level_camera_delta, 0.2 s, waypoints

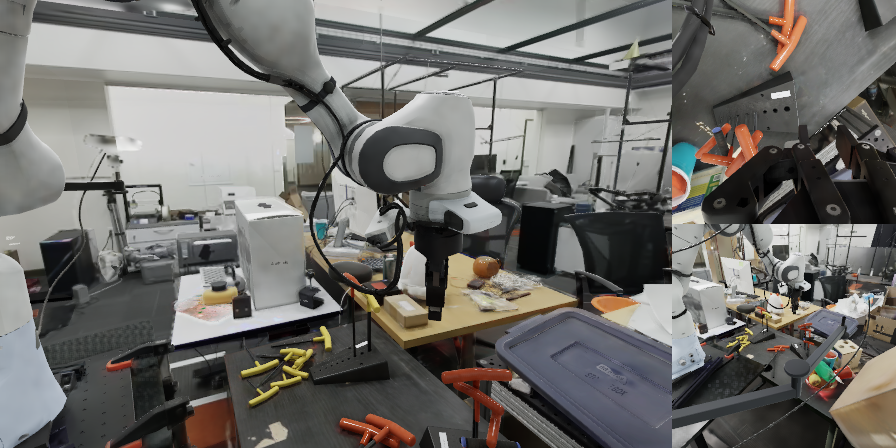R 166 259 522, 5 99 16, 31 -17 94, 30. Camera 570, 0 20 98, 100 2 0

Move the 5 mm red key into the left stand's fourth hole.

R522505467504481499499
